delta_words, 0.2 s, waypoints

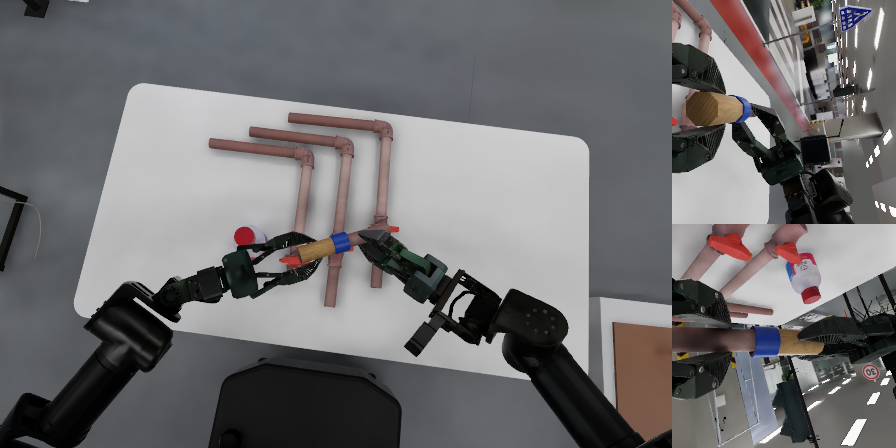R 52 769 136, -80 13 58, 9 -94 33, 25. L -39 750 107, 93 19 32, 29 17 -94, 32. Camera 964, 0 98 21, 100 0 0

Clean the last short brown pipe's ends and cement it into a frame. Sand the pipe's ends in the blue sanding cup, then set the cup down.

R left 1 down 1 near 2 tipaway 0 close 25 L right 1 down 3 near 2 tipaway 25 cw 5 tipleft 8 close 32
